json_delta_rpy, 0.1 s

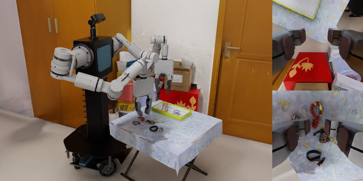R 408 -34 55, 1 1 -100, 63 77 2, 49. L 457 340 111, 0 0 -100, -100 2 0, 71. Camera 946 -1676 873, -32 88 -34, 94 34 0

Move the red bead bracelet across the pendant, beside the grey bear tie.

{"right": {"position": {"x": -3.2, "y": -0.1, "z": -2.2}, "rotation": {"roll": -0.1, "pitch": 0.2, "yaw": -0.1}, "grip": 0.47}, "left": {"grip": 0.69}}
